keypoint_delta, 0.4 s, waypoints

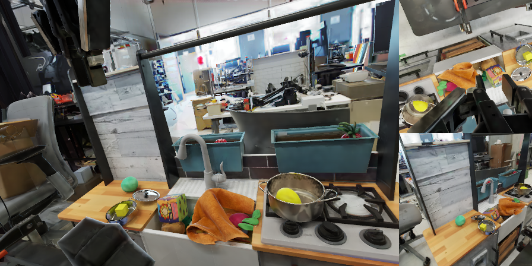R -152 -22 281, -8 99 11, -83 -13 55, 30. Camera 411, -6 30 95, 98 19 0

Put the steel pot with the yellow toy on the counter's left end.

R645605546503498470522504503
